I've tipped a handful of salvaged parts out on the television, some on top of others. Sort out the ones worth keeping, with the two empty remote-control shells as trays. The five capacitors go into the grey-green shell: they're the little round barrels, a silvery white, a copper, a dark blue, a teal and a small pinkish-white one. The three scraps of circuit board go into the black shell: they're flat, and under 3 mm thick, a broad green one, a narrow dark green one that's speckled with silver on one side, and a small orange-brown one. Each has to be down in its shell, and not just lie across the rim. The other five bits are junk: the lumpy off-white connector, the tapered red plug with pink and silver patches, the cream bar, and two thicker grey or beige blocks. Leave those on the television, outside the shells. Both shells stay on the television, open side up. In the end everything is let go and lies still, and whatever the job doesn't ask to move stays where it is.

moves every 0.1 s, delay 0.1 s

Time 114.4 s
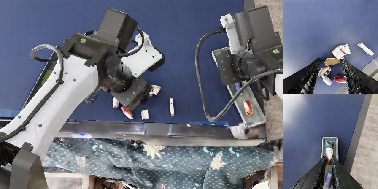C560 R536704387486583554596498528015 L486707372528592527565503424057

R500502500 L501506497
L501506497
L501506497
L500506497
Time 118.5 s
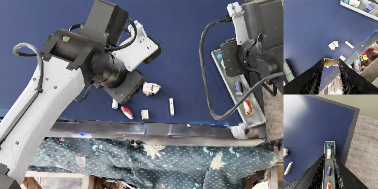C560 R535690386484577562596498527023 L484691368532589533564505424039

R463484486507503503500 L474452512516511499500
R465484487508505504504 L475453511517513500500
R468484489508507504500 L476458509516515501500
R464485489509508504500 L472458509516517502500
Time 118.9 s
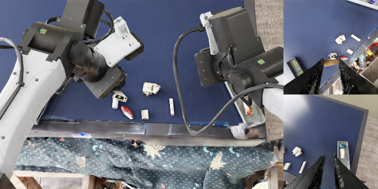C560 R523690381484576563596498527026 L475690370533589531557508418039

R469486491508507504500 L477458510516513501500
R466487491508507504500 L476461510516514502500
R466489493508508504500 L476466509515515503500
R461490493508509505500 L471466511515517503500
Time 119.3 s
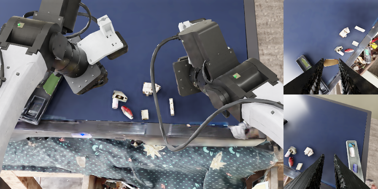C560 R513688377485573566597497524026 L467687371534589531547512413039

R465492496508507505500 L475468511514514502500
R464495495507507504505 L475473511513514503500
R465496496507508504505 L475479509512515504500
R459495495507509504500 L471480510513517505500
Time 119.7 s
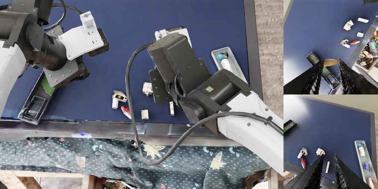C560 R501687374486570570598498521030 L458685374535588532537518409039

R466496492506507503500 L475479510512514504500
R467499490505507502500 L474479511513514503500
R469503489504508501500 L474480511513515503500
R466503490504509501500 L472482510513516504500
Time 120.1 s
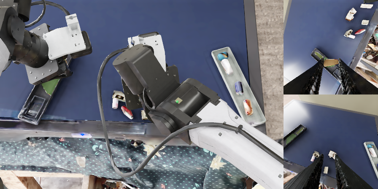C560 R488686371486566574598500518030 L449686375536588530526522406039

R471506488503507500500 L475481510512514504500
R481514489501506498500 L483487509510512503500
R491518494500506497500 L490491508508510501500
R494520497500506497500 L493494507506508501500
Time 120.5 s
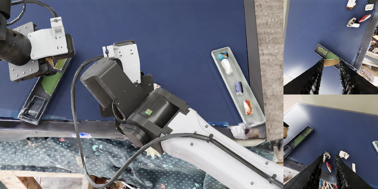C560 R479688369488565575599500516030 L442688377537589528516524404039

R494519497500505497500 L492493508506506500500
R492517495500504497500 L492490509507505500500
R492512494500503498500 L493487508507504500500
R493510495501503498500 L494485508508504500500
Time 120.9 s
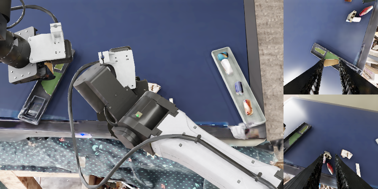C560 R477693369491566575599497514030 L441692378538589524512521403039

R494510495500503498500 L494485507507504501500
R494512495500503498500 L494486507507504501500
R494512495500503498500 L494486507507503500500
R496511494500503498500 L494485506507502500500
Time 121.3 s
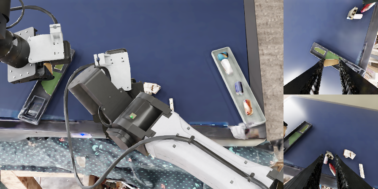C560 R476695369492567574599497513030 L440694379538590523510521403039

R497508495501503498500 L495482506508502500500
R498505495501503499500 L496481506508502500500
R498503496 L497481505508502500500
R498503496 L497481505508502500500
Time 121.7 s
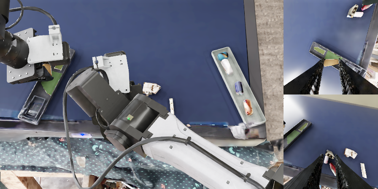C560 R476696368493567574599496513030 L439695379538590523510521403039

R498504496 L497481505507502500500
R498505496 L497482505507501500500
R499504497 L498483505507501500500
R501503499 L500488502504500500500
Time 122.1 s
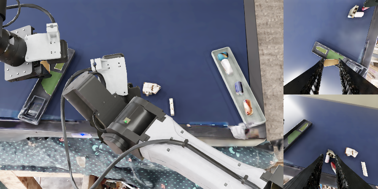C560 R475696367494566575599496511030 L439693380538589525508523403039

R502502500 L500489502504500500500
R502501500 L500489501504500500500
R501501500 L500489502504500500500
L500491500
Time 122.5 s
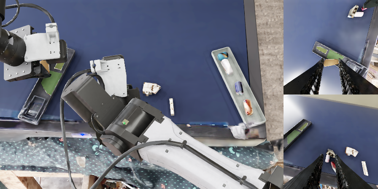C560 R475696367495566575599496511030 L439692380538589526508524403039

L500494501
hold
L500503501
L500504501
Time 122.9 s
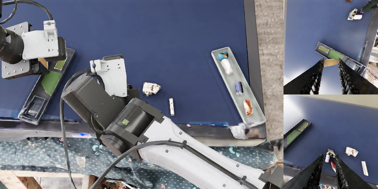C560 R475696367495566575599496511030 L439689380538588528508527404039

L500504500
L500504500
L500504499
L500502500
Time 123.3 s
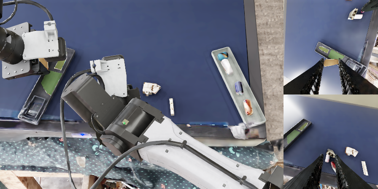C560 R475697367495566575599496511030 L439690380538588528508527404039

hold
hold
hold
R496510498503505499495 L500511500500503501500
R492517497505509498495 L500520500500506501500
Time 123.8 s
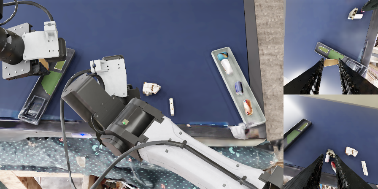C560 R475697367496566575599495510029 L439691380538588527508527404039

R491518496505510498494 L500520500501507501500
R491509496504507499500 L500516502503507501500
R497495498504504501500 L500512504504506500500
R500484503504503503500 L500510504504506500500
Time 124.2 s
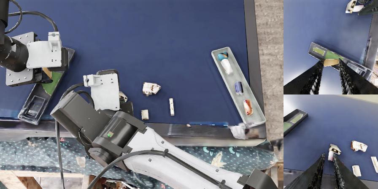C560 R473706365503565576599490504023 L439699379539589523502524403039

R500483504504503503500 L499507503504505500500
R499483503504502503500 L500502503503504500500
R499484503503502503500 L500503502502503500500
R499488502502501503500 L500502502
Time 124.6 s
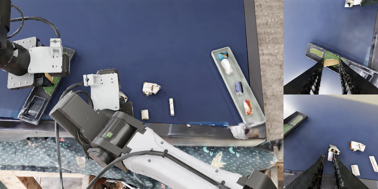C560 R473704366504564577600491502023 L438701380540589523498526404039

R499491502 L500506501
R500494501 L500509499
R500495500 L500507499
R500495500
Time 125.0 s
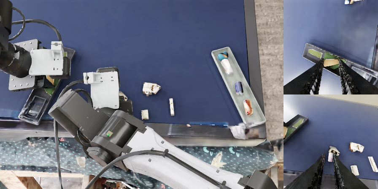C560 R473703366504563577600492502023 L439704380540589523498526403039

R500495500
R500495501
R500495500
R500495500
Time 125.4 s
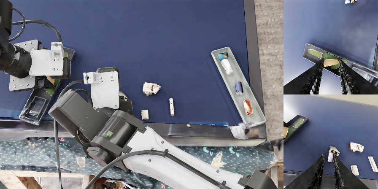C560 R473703366504563577600492501023 L439704380541588524498527404039

R500496500
R500496500
R500496500
R499496500
R499496500
R499496500
R500496500
R500496500
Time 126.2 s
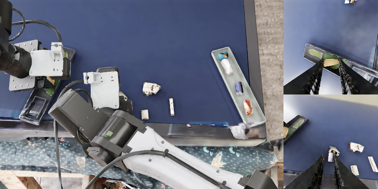C560 R473702366504563578600493501023 L439704380541588524497527404039

R499498500
hold
R499504500
R500504500
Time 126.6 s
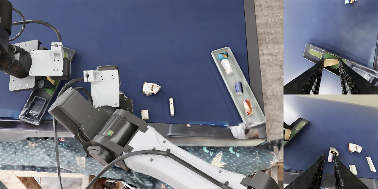C560 R473701366503562578600494501023 L439704380541588524497528404039

R499508500499500499500
R499512500499500498500
R499514500
R500517500498500497500
R500518501498500497500
R500521500498500496500
R500524500498500496500
R500525500498500496500
R500525501498500496500
R500525500498500496500
R500525500497500496500
R501525500497500496500
R501525500497500496500
R500524500497500496500
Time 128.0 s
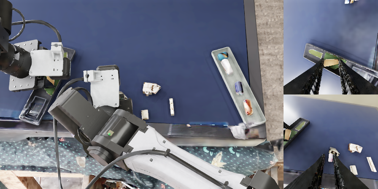C560 R473701366503562578600494501023 L439704380541588524497528404039

R500523500498500496500
R500517500498500497500
R501506500
hold
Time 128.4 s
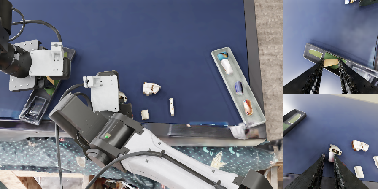C560 R473707366505564577600491501023 L439704380541588524497528404039

hold
R500500499500500499495 L500500500500500500514
R500500499500500499495 L500500500500500500508
R500500500500500500492 L500501500
